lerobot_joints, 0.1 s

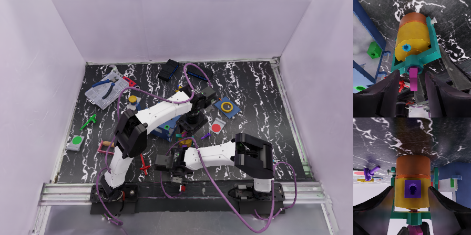R joints 80 109 68 -48 31 -92, 177 6 58, 51 -8 -86, 15 99 0, 48. L joints -53 121 111 -79 -2 -7, 227 0 122, 3 -1 -100, -72 -69 -1, 34. Camera -178 29 962, 50 1 -87, -1 -100 -1
{"right_j1.pos": 79.5, "right_j2.pos": 108.5, "right_j3.pos": 67.9, "right_j4.pos": -47.8, "right_j5.pos": 30.9, "right_j6.pos": -91.7, "right_grip.pos": 56, "left_j1.pos": -53.0, "left_j2.pos": 121.1, "left_j3.pos": 111.2, "left_j4.pos": -78.7, "left_j5.pos": -1.5, "left_j6.pos": -7.1, "left_grip.pos": 40}

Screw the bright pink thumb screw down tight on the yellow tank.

{"right_j1.pos": 80.0, "right_j2.pos": 107.9, "right_j3.pos": 68.7, "right_j4.pos": -49.2, "right_j5.pos": 29.9, "right_j6.pos": -91.2, "right_grip.pos": 56, "left_j1.pos": -53.1, "left_j2.pos": 120.5, "left_j3.pos": 112.6, "left_j4.pos": -81.2, "left_j5.pos": -0.8, "left_j6.pos": -8.2, "left_grip.pos": 40}
